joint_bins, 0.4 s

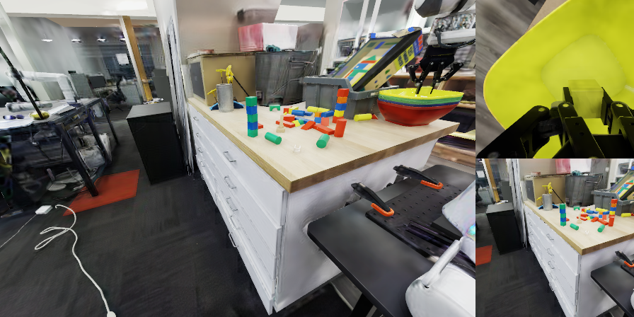R joints -30 0 -19 -133 0 133 4, 332 -385 125, -1 0 -100, 82 58 -1, 29. Camera -9 534 249, 81 -34 -47, -41 -91 -6

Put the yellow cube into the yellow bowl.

129 141 129 125 135 144 125 54
